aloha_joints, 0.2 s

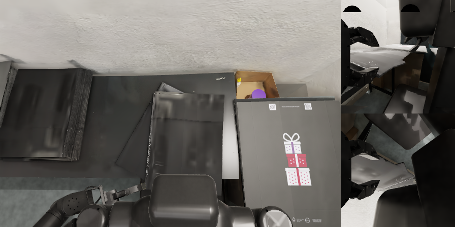R joints 103 -22 -10 -147 102 -20 -16, 32 -103 86, 57 62 -54, 41 35 84, 69. L joints 96 52 39 -134 -82 -35 34, 68 172 81, 31 -90 -31, -14 28 -95, 69. Camera 145 -7 1083, 26 6 -96, 1 -100 -6
[1.673, 0.907, 0.679, -2.335, -1.425, -0.602, 0.593, 0.64, 1.806, -0.381, -0.172, -2.561, 1.777, -0.343, -0.283, 0.64]

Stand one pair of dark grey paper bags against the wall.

[1.670, 0.910, 0.678, -2.339, -1.445, -0.600, 0.605, 0.65, 1.820, -0.371, -0.153, -2.563, 1.831, -0.331, -0.291, 0.65]
